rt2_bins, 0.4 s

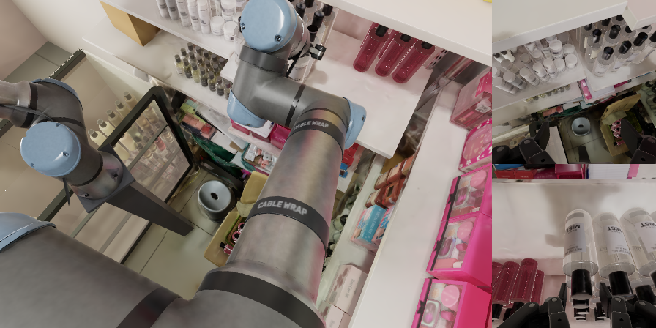R 615 117 162, 65 24 -72, -35 94 0, 44. L 371 365 302, 46 0 -89, 1 -100 1, 88. Camera 189 -182 645, 23 28 -93, 77 -64 0

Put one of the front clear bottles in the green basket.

0 132 130 123 128 128 128 126 128 128 128 128 128 128 0
